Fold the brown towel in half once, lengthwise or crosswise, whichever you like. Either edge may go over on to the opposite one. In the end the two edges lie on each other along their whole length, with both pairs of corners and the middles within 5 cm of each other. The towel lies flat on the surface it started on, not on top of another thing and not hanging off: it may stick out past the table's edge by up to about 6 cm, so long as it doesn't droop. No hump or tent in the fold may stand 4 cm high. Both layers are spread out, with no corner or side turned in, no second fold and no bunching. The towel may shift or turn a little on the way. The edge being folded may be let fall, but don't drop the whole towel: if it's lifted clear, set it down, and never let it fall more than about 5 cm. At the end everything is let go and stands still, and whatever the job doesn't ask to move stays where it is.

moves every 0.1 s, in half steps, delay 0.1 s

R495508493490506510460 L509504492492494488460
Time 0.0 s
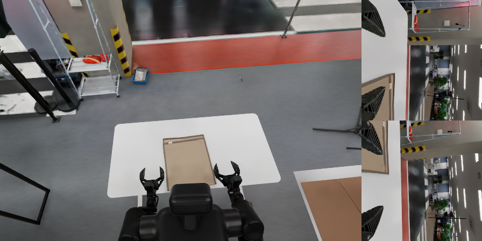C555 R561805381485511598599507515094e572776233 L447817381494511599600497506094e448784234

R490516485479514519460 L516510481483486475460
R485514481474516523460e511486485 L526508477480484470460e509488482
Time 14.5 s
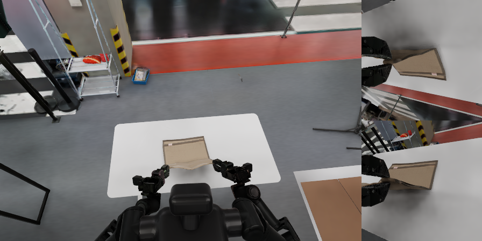C555 R544801374459571558507565425009e609770260 L476800366533569565492434574009e408782262

R500486507 L494500502
R502490506 L496500501
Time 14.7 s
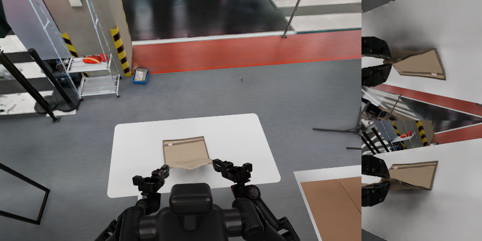C555 R543800374458570558507566425009e609770260 L476800366533569565492434574009e408782262

R502492506
R501494504
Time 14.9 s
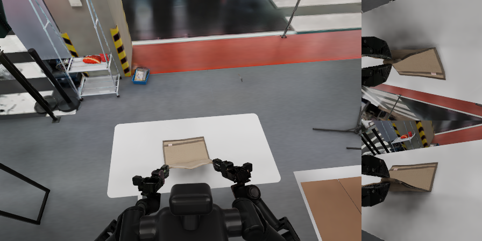C555 R544800374458570559507567426009e609770260 L476800366533569565492434574009e408782262

hold
hold
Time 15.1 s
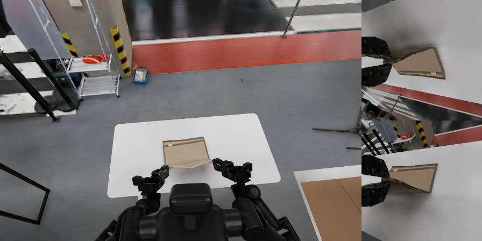C555 R544799375458569559507567426009e609771261 L476800366533569565492434574009e408782262

hold
hold
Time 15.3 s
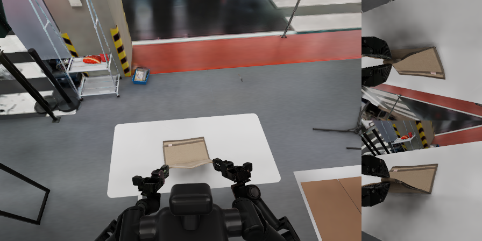C555 R544799375458569559507567426009e609771261 L476800366533569565492433574009e408782262

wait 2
R498492528497500499492 L496492529
R494482555494500499492 L494482558497500499491
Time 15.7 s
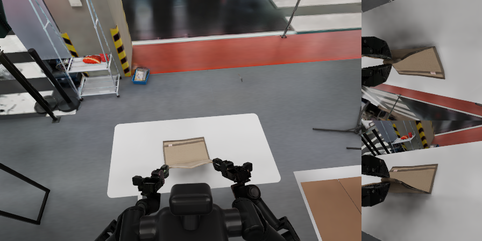C555 R544799376459570558507566425009e609772264 L476800367533569564492434575009e408783264

R491474572496498501492 L490470577497498499491
R492480552 L492474556
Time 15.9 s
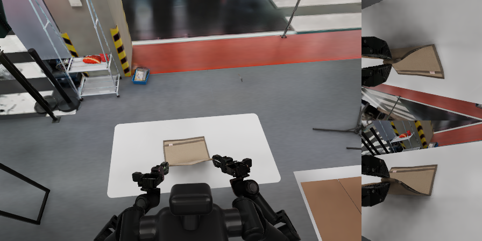C555 R543796383459571556507564424009e609773272 L475798374533570563492436576009e409784270

R493488553497500499492 L492482556497500499491
R490496563493500500492 L495490564494500499491
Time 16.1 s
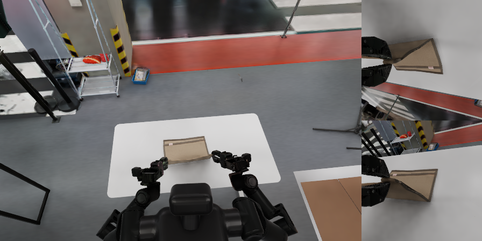C555 R543795387459572556507564423009e609774280 L474797378533571561492437577009e411785277

R489490576494500499492 L490482582497498499491
R491494554 L495488557e496488561
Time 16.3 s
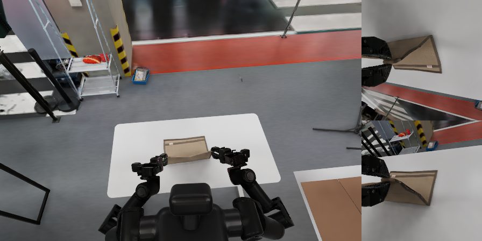C555 R542794395459573554507562422009e607775287 L473796386533572561491439578009e412784283

R490498553496498501492 L494492558497500499491e492482559
R490506563493498500492 L494500565
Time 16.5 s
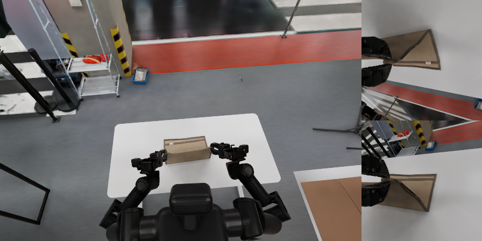C555 R541794400459574553508561421009e606775294 L472795391533573560490439579009e412783289

R490506574494500499492 L494498577496502501491
R491504550e496482554 L495498552
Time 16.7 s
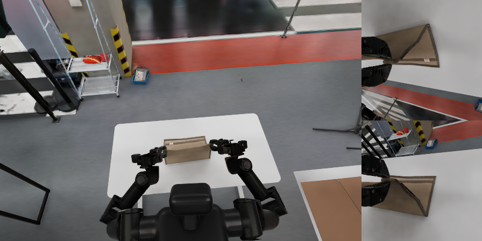C555 R541794407459575552508559420009e604774300 L472796398534574558491441580009e412782294

R490508548496500501492e496480551 L495500552497500499491
R493516561494500499492 L497510563494500499491e502478552
